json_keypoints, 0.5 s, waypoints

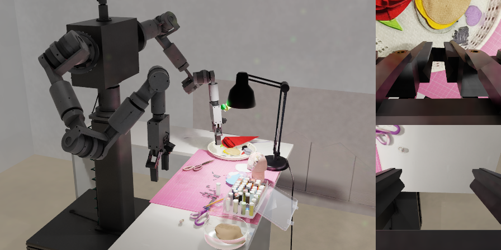R 397 -474 262, 0 0 -100, 0 -100 0, 74. L 377 322 77, 10 4 -99, 48 -88 1, 14. Camera 931 -1680 922, -32 88 -34, 94 34 0
{"right": {"points": [397.0, -473.4, 381.7, 397.4, -426.4, 261.6, 397.2, -520.6, 261.7]}, "left": {"points": [365.7, 317.0, 196.3, 385.6, 307.6, 77.1, 369.4, 336.9, 76.8]}}

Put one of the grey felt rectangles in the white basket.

{"right": {"points": [397.1, -473.5, 381.6, 397.4, -426.5, 261.6, 397.1, -520.7, 261.6]}, "left": {"points": [351.5, 365.1, 144.8, 370.5, 356.9, 25.6, 356.3, 385.0, 25.6]}}
